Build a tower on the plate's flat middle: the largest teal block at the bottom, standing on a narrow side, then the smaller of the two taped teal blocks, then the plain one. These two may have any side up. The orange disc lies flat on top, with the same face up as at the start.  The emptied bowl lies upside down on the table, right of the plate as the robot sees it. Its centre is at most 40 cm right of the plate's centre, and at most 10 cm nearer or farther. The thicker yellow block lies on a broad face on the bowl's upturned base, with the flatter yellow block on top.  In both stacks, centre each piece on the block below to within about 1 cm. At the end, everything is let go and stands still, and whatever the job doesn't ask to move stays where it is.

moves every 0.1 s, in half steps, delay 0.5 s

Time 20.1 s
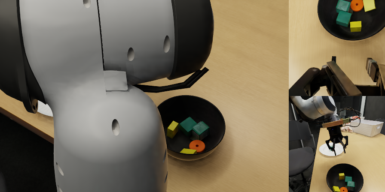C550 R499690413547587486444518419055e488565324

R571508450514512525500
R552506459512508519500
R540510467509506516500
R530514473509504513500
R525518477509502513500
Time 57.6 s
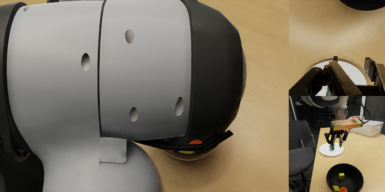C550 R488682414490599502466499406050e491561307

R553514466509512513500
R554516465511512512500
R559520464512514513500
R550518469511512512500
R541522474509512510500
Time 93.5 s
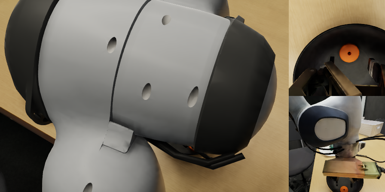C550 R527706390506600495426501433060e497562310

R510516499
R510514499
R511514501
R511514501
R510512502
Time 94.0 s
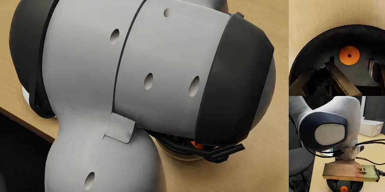C550 R527709389506600495426501433060e498562312

R507508505
R504504504
R501500507
R501498507
R498498504
hold
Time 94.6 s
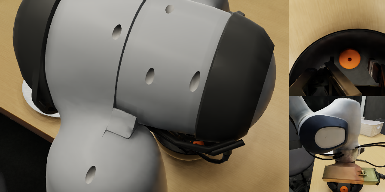C550 R528710389506600494426500433060e498563314

hold
hold
hold
hold
hold
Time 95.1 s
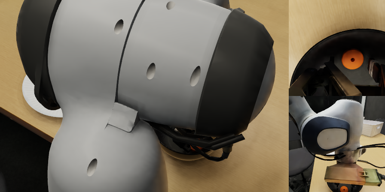C550 R529711390505600494425500434060e498563315

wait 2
R499498499497500500460
R499498499497500500460
R500498497499500501460
R500498500500502500460
R501498501500500500462
R501498499500500500464
R501498499500500500464
R500498500500500500464
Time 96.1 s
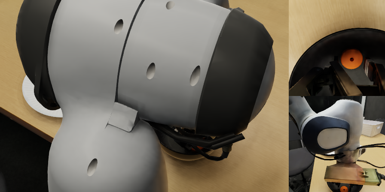C550 R529711389505600493425499433043e498563315

R501498501
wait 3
R499474501
R497450503
R473420518504512499490
R449400530507524499490
R427408538507534499490
R414426539506538500490
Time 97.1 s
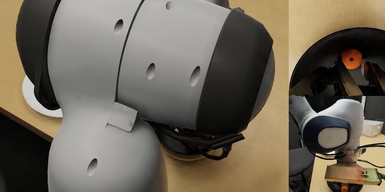C550 R529710389505600493425499434036e498563314

R410446540506538500490
R435468529503530500490
R436474530503532500490
R433476533503534500490
R424472541503538500490
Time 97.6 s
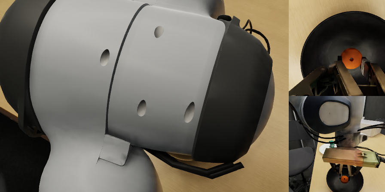C550 R523698394505600494419500441036e496561307

R436478533503530500490
R434478535503530500490
R433480539503534500490
R422480545503538500490
R437486538501530499490
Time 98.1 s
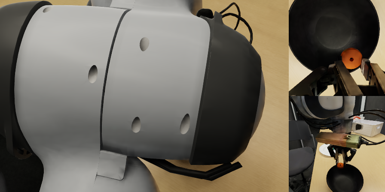C550 R510691401503600496410501457036e493561304

R434490540501532499490
R431492543500534500490
R422490548501538501490
R437494540500530500490
R434496543500532500490
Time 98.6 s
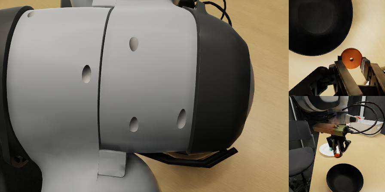C550 R497686408502600498403501474036e491561305

R430496544500534500490
R419494551501538501490
R435496542500530500490
R434498543500532500490
R431498546500536500490
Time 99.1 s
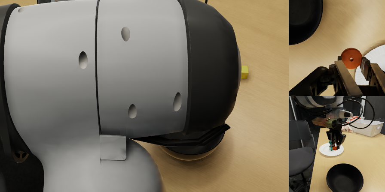C550 R485682414501600500400501492036e490561308

R424498550501538499490
R416500553501538499490
R413504556501540499490
R432508547500532497490
R438512548502532496490
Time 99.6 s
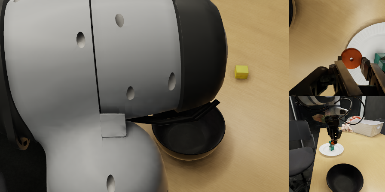C550 R473680421500600501400500510036e488562313

R445516547502530496490
R460516539500524494490
R464524535500522494490
R471532531502522493490
R476534527502520493490
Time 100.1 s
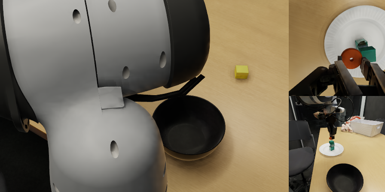C550 R458678429499600503405498530036e486564320

R482536522502516493490
R490536519503510495490
R496534517503506495490
R499530517505504493490
R501528516506504495490
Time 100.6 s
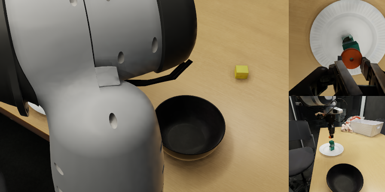C550 R450680434498600503410497543036e484567326

R501528516506504495490
R499524514506504495490
R501522513506504495490
R502520511506504495490
R501518510506504495490
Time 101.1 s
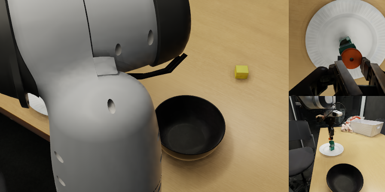C550 R448684434499600502411498546036e483568330

R501516510506504495490
R502514509506502495490
R502514509506502495490
R502514509505502493490
R501512504503502495490
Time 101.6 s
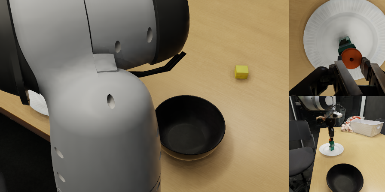C550 R448687435499600502412498547036e483569331

R500510503
R501504501
hold
R503498500
hold
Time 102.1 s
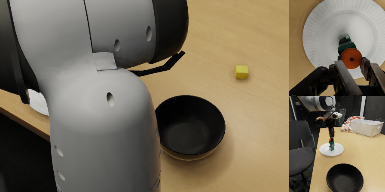C550 R448688436501600503412499547036e482569332

hold
hold
hold
hold
hold
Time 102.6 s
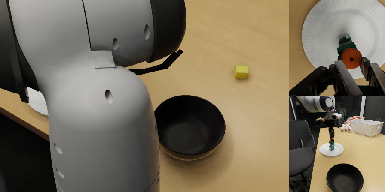C550 R448689436502600504412500548036e482570333

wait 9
R501498499500500500518
R501498499500500500518
R501500499500500500518
R501500499500500500511
hold
hold
hold
hold
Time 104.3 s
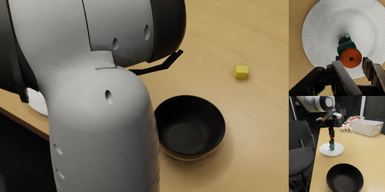C550 R448688437502600504412499548047e482570333

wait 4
R500474497
R500448497
R523432477505512493500
R545424457509524486500
R563440438514532482500
R572460425514534480500
R567478424514532482500
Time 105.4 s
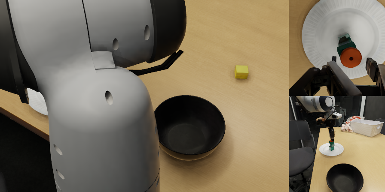C550 R448687437502600505412499548054e482569331

R567490424514532482494
R568494429517532483494
R562496437517530483500
R564496437518530484500
R566496436519530483500
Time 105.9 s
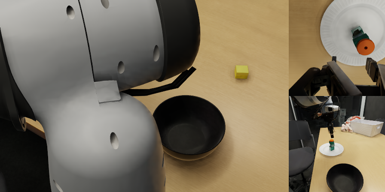C550 R457677430512599510420503560054e484564320

R563498441518528484500
R567498440518530484500
R570498440519532483500
R565498444518530484500
R568500441517530483494
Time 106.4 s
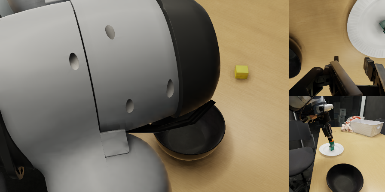C550 R470676418527595514434507574047e487561307

R571498439518532481494
R568498441517530483500
R570498440517530480500
R574500439517532480500
R568498444517530480500
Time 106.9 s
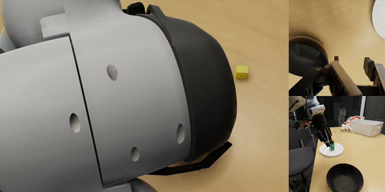C550 R482677407540590518449505586047e488560296

R570502443517530480500
R573502443518530478500
R568504447517530480500
R570506446517530480494
R567508448517530480494
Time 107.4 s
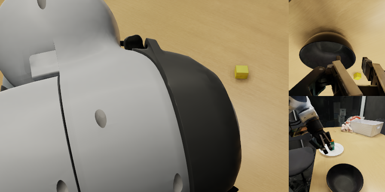C550 R494679395553583517467502594041e487561287

R562508452515528481500
R546504467512520487500
R538508477511516488500
R532510485511516488500
R529512487508514488500
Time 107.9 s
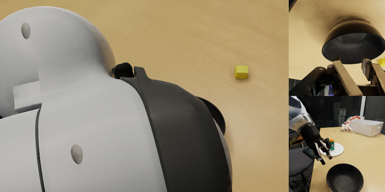C550 R507681384565575513485495599038e485561281

R523514490506514489500
R519514494503512492500
R514514498503510495500
R513514499503508495500
R513514499502508493500
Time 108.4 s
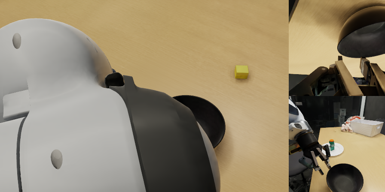C550 R515684376572569510497489599035e483562280

R513516499502508493500
R510514502500508494500
R505510506500506497500
R504506510
R502504511
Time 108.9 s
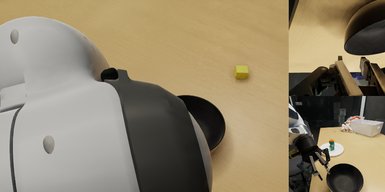C550 R518686373575565508503485599035e482562282

R501502513
R501502513
R501502513
R498502513
R498500510
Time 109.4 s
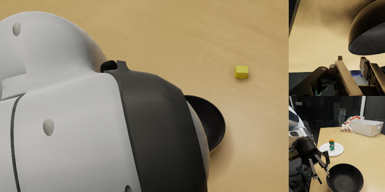C550 R519688372577564506506484599035e482561284

R500500506
hold
hold
hold
hold
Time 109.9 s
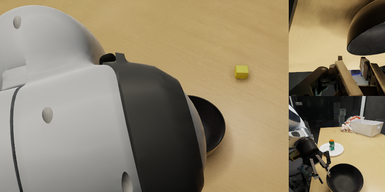C550 R520688373577564506506484599035e481561286

hold
R506516497
R511530498
R510534496
R510542496
R506544497
R506542500
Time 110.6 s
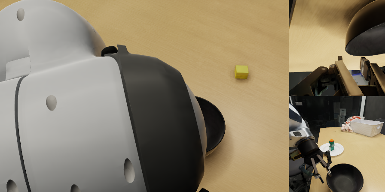C550 R520688374577564505506484599035e482561288

R501536501
R501530501
R503526503
R504524504
R503522506
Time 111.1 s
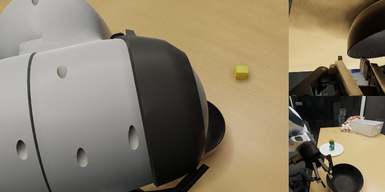C550 R523692373579562505506484599035e482560293

R503520503
R503518503
R500516503
R500514503
R497512503
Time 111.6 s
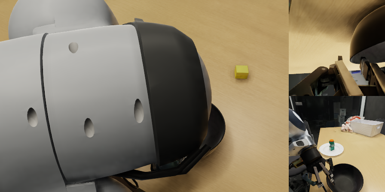C550 R525696373579562505506484599035e483560298

R496512504
R496510504500500506500
R496510504e494500503
R497510503e494500503
R499506501
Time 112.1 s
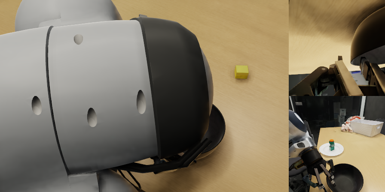C550 R526697373579561505506484599035e484560300

hold
hold
hold
hold
hold
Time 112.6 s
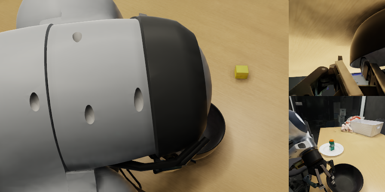C550 R525698373577563505507484598035e483560300

hold
hold
R500498497500500500465
R500498497500500500465
R500498497500500500468
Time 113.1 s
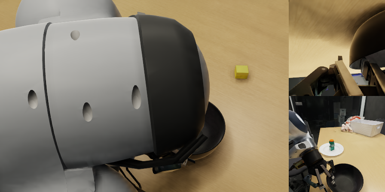C550 R525698374577563505506484599035e483561301

R500498497500500500477
R500498497500500500487
hold
hold
hold
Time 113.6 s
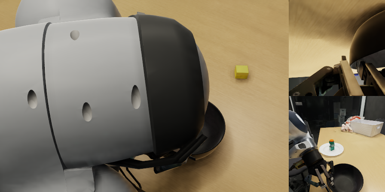C550 R525698374577563505506484599018e483561301

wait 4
R498476504501502516496
R497454508501504531496
R498442518503506543496
R499434525507506547496
R496436528507506547496
R488444529506506548496
R482454537504506550496
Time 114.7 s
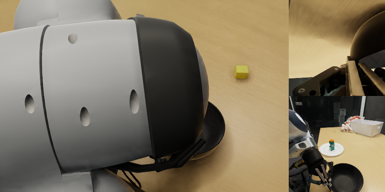C550 R524698374575566504508486599004e483561298

R479462543503506551496
R479476551503508551496
R479486554500508551496
R478496557500508551496
R477502561497508551496
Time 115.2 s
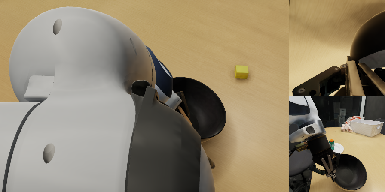C550 R524687378551586502518487598004e482562282

R477508564494510551496
R478510568492510551496
R478512568490508552496
R478514568490508552496
R476514569489508550496
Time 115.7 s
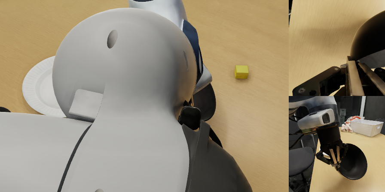C550 R521681387520598506526489596004e489562279

R476514569489508550497
R475512571489506550496
R476512572489506550496
R476510572489506550496
R476510572490504552497
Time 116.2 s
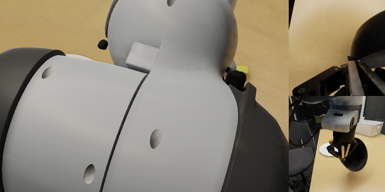C550 R517679398486599509533496594004e496561290

R476510572490504552496
R475512571490504552496
R478514568489504553496
R479516564489504553497
R482524561489504553497
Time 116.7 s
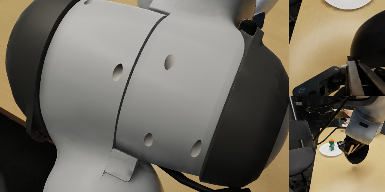C550 R512677409455588512537507592004e499561306

R483530559489504553496
R480540556489502553496
R477546553490502555497
R478552547490500555496
R478556544491500556497
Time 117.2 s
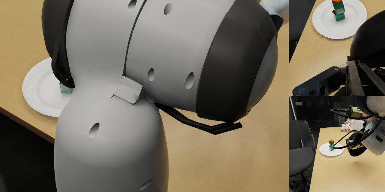C550 R507675422429568516538518591004e501566324

R480558537491500556497
R480556531491500553497
R483548520492498542496
R484542515491496538497
R484534509491494535497
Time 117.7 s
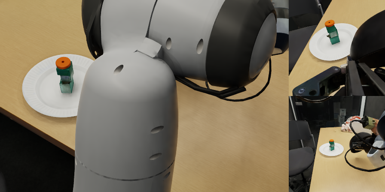C550 R505678431412542521535528589004e507577341

R484528506491494532496
R486530505491494529497
R487526501490494525497
R486528496490492519497
R486528494491492514497
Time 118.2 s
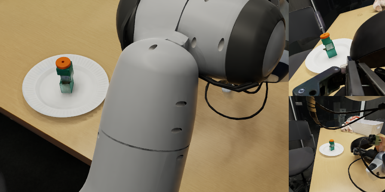C550 R503686437405518526531535589004e515590353

R485524492491490511497
R485520492491490511497
R485518489491490511497
R485516489490492509497
R487516488490492509497
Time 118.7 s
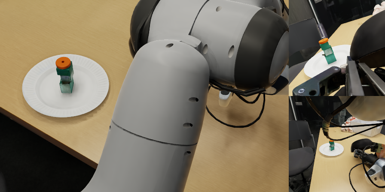C550 R503689439404507527528537588004e519596356

R487514488490492509497
R485514489490492509497
R488514489490492509497
R492512494490494507497
R496506496491496502497
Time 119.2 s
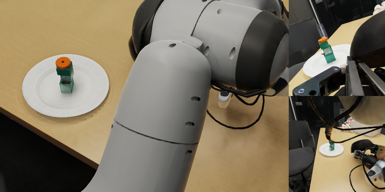C550 R503690439404506527527537589004e520598357

hold
R501496499
R500496497
R500498494
R499498493
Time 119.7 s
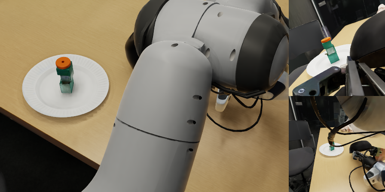C550 R501692438403503524523541588004e521601359

R499498493
R499498496
R500496497
R500496497
R500496497
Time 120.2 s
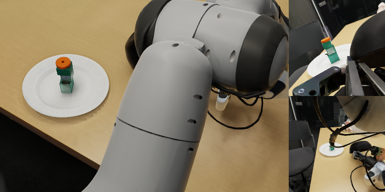C550 R501692438403503524523543587004e521602359

hold
hold
hold
hold
hold
hold
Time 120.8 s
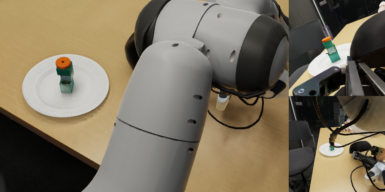C550 R501692438403503523522543588004e521601359

hold
hold
hold
hold
R500504503501500499527
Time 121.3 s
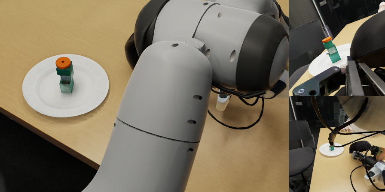C550 R501691438403503523522543588004e521601359

R500504503501500499527
R500502503501500499524
R499504501501500499514
R499504501500500500506
R499504501
R499504501
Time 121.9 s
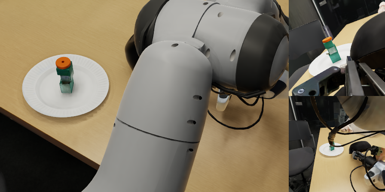C550 R501691438403503523522543587010e521601359

R499504501
hold
hold
hold
hold
